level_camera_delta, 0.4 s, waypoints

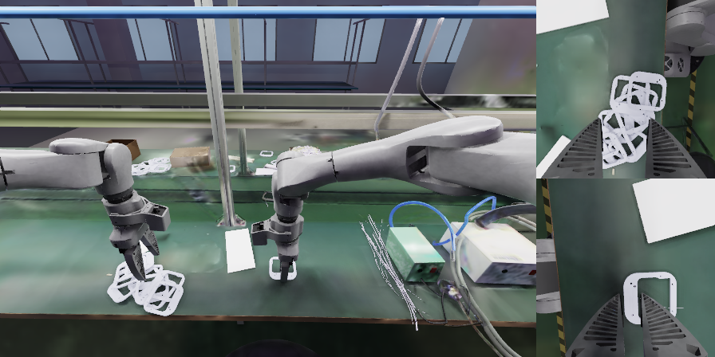R 49 611 441, 0 100 1, 1 -1 100, 30. L -345 530 415, -1 100 1, 0 1 -100, 74. Base. Camera 627, 0 51 86, 100 0 0

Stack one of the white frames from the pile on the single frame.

R508482493498500500505 L534541486500505508448 B500500500
